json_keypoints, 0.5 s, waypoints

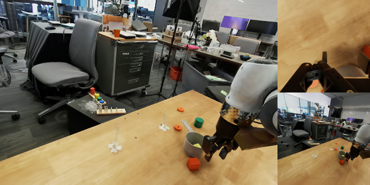R 497 71 49, 1 -1 -100, 39 92 0, 59. Camera 383 568 464, 66 -60 -45, -62 -78 13
{"arm": {"points": [495.3, 71.5, 169.2, 481.2, 34.5, 49.2, 512.4, 107.2, 49.2]}}

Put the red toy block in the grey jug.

{"arm": {"points": [526.3, 129.8, 219.2, 507.0, 95.1, 99.3, 544.9, 164.3, 99.1]}}
